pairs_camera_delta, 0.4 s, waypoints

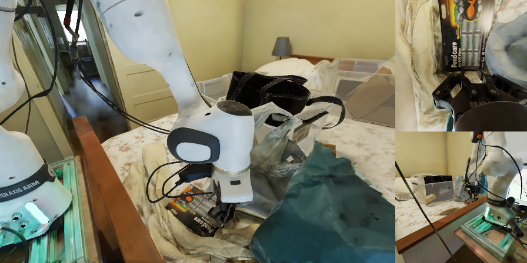R 82 251 546, 3 87 49, 67 -38 63, 44. Camera 534, -4 -86 -50

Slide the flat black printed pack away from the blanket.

position x=-19 y=+11 z=+17 rotation rx=+1.0 ry=+5.9 rz=+3.1 grip=+1
